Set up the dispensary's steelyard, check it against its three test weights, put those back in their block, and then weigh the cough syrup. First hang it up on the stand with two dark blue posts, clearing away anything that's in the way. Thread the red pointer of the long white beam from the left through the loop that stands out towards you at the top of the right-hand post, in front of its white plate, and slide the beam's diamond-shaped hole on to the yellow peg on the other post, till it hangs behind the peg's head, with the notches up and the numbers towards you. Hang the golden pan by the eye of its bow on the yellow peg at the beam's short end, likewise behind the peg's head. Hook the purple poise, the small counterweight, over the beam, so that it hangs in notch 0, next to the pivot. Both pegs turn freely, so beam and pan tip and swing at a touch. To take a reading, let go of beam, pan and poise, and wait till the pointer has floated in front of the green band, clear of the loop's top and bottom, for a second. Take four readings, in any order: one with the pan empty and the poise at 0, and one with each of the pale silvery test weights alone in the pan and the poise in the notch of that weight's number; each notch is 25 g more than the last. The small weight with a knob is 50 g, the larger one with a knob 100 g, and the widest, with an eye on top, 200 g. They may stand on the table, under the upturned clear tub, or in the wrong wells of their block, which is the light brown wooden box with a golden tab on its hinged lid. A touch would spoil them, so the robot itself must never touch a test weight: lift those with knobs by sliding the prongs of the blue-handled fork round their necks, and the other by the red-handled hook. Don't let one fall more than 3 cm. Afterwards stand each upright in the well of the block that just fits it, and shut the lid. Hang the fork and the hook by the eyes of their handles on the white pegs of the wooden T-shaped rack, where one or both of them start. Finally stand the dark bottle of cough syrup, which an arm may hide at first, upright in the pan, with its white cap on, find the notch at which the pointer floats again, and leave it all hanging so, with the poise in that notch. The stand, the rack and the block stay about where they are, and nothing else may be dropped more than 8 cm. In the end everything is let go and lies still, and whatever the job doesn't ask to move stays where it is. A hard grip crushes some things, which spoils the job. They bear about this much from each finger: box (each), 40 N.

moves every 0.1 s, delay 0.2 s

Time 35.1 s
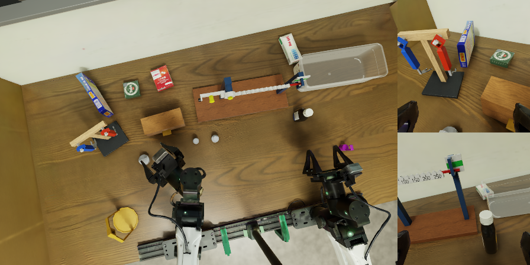C585 R599685253483508598596522515095 L460683248427532560567515573075

L481500470517482486500
L481501470518481486500
L481502470518481487500
L482502470518481487500
L483503469518481488500
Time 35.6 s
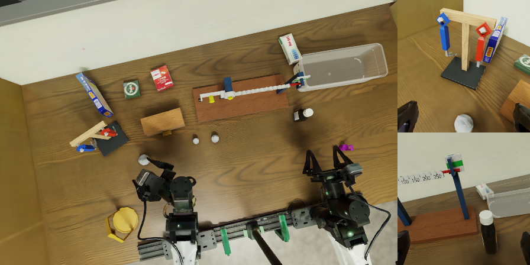C585 R599685253483508598596522515095 L452683235419536547548493588075

L485502470518481488500
L487503469519480489500
L488503469519480490500
L490503468520479492492
L491503467519479493492
